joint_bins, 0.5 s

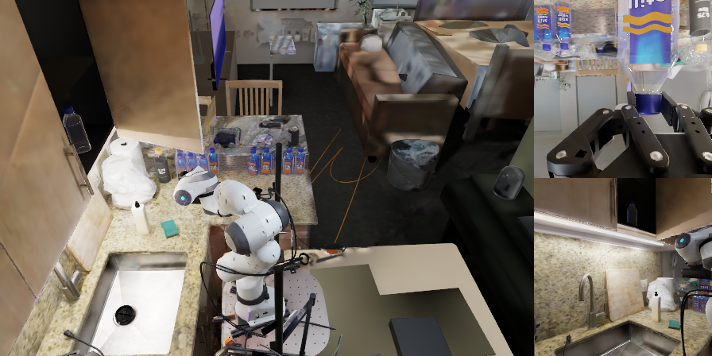R joints -67 -36 7 -151 -89 151 109, 213 -469 524, -6 -93 -35, 100 -8 3, 29. Camera 17 964 1626, -7 -77 -63, -100 10 0

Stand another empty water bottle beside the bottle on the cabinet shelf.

148 114 131 126 151 129 105 0
